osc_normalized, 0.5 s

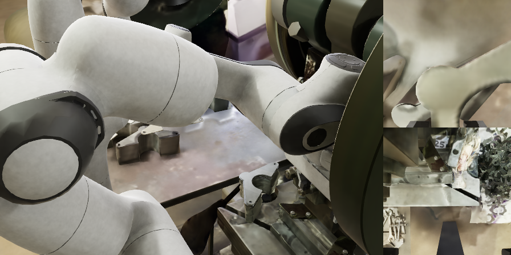R 334 -226 310, 1 1 -100, -2 -100 -1, 78. L 283 416 120, -28 -7 -96, 42 -91 -5, 25. Camera -148 -672 906, 36 73 -58, 90 -45 -1

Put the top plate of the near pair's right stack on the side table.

[0.000, 0.000, 0.000, 0.000, 0.000, 0.000, -1.00, 0.445, -0.112, -0.020, -0.026, 0.002, 0.046, 0.50]
